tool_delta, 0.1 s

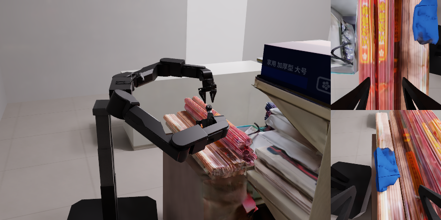R 221 663 1531, -23 55 80, 96 1 27, 99. L 276 612 1840, 11 94 -32, -95 0 -32, 50. Base. Camera 516, 0 34 94, 100 0 0

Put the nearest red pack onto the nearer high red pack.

done
